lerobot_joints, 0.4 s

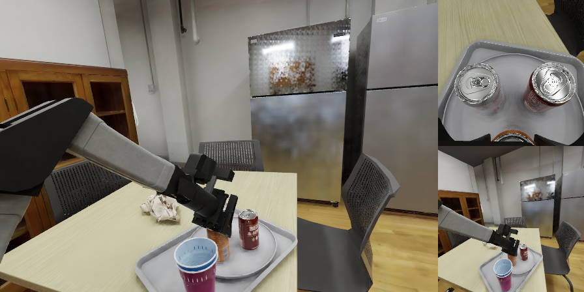R joints -23 120 79 -2 0 0, 480 -200 83, 66 -27 -70, -38 -92 0, 55. Camera -31 -349 452, 94 24 -23, 23 -97 -8
{"j1.pos": -22.6, "j2.pos": 120.5, "j3.pos": 78.6, "j4.pos": -2.5, "j5.pos": -0.2, "j6.pos": 0.1, "grip.pos": 74}

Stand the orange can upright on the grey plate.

{"j1.pos": -22.8, "j2.pos": 118.4, "j3.pos": 78.8, "j4.pos": -4.2, "j5.pos": -0.3, "j6.pos": -0.1, "grip.pos": 100}
